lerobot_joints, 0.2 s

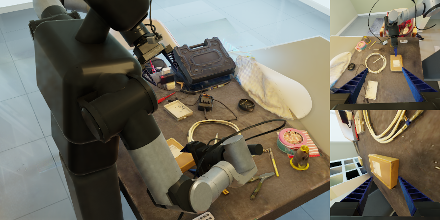R joints -21 -32 18 -83 -84 80 -87, 283 -79 49, -8 76 -64, 7 -64 -77, 75. L joints -12 90 -11 -135 110 38 137, 307 110 303, 24 -76 -60, -97 -19 -15, 102. Camera -250 -803 1019, 40 66 -63, 86 -52 0
{"right_j1.pos": -21.2, "right_j2.pos": -32.2, "right_j3.pos": 18.4, "right_j4.pos": -83.0, "right_j5.pos": -84.3, "right_j6.pos": 80.3, "right_j7.pos": -87.4, "right_grip.pos": 72, "left_j1.pos": -12.5, "left_j2.pos": 89.8, "left_j3.pos": -10.6, "left_j4.pos": -135.3, "left_j5.pos": 110.4, "left_j6.pos": 37.9, "left_j7.pos": 136.9, "left_grip.pos": 99}

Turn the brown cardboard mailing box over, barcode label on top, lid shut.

{"right_j1.pos": -20.8, "right_j2.pos": -35.2, "right_j3.pos": 16.3, "right_j4.pos": -86.3, "right_j5.pos": -86.4, "right_j6.pos": 82.6, "right_j7.pos": -85.4, "right_grip.pos": 72, "left_j1.pos": -12.5, "left_j2.pos": 89.8, "left_j3.pos": -10.6, "left_j4.pos": -135.3, "left_j5.pos": 110.4, "left_j6.pos": 37.9, "left_j7.pos": 136.9, "left_grip.pos": 100}
